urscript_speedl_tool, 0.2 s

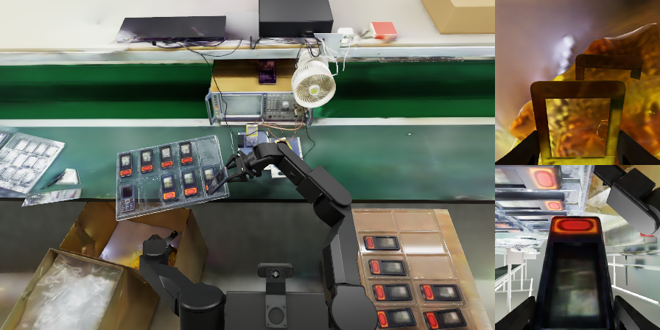R -102 962 613, -85 47 -21, 24 0 -97, 53. L -476 1535 514, -10 98 15, 72 17 -67, 53. Camera 1860, -2 83 56, 100 3 0

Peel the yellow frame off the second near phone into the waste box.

speedl(in_tool([0.000, 0.000, 0.000, 0.00, 0.00, 0.00]), a=5) # right
rq_move(147) # right
speedl(in_tool([-0.003, 0.006, 0.003, -0.01, 0.02, -0.01]), a=5) # left
rq_move(126) # left
